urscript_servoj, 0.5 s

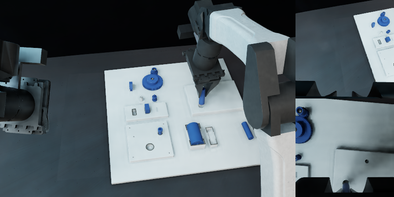R joints 4 123 104 -58 0 0, 426 -223 65, 23 2 -97, 7 -100 -1, 13. L joints -16 73 67 -46 0 0, 297 169 178, 59 -16 -79, -26 -97 0, 30. Camera -112 -3 708, 64 -9 -76, -15 -99 -2
servoj([0.0647, 2.1453, 1.8182, -1.0144, -0.0049, -0.0025]) # right
rq_move(209) # right
servoj([-0.2715, 1.2755, 1.1696, -0.8033, -0.0003, -0.0025]) # left
rq_move(153) # left

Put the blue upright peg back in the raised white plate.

servoj([0.0647, 2.1764, 1.8256, -1.0208, -0.0045, -0.0025]) # right
rq_move(255) # right
